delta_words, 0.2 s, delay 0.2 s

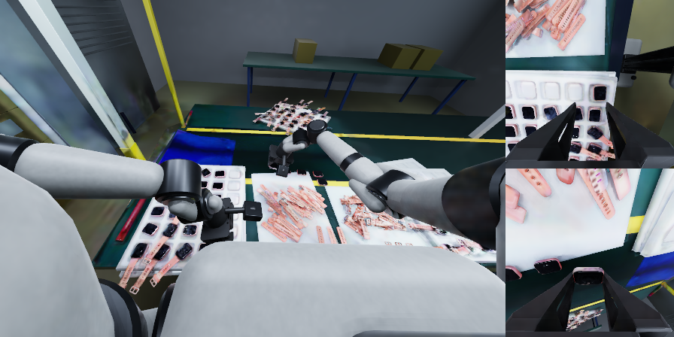R 115 504 525, -24 95 21, -97 -25 3, 43. L -52 442 186, 23 97 0, 7 -2 -100, 49. Base. Camera 567, 3 71 70, 100 -4 0

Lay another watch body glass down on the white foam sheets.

R down 14 away 9 ccw 1 tipright 9 close 11 L left 1 down 6 near 19 tipleft 8 open 1 B500500500
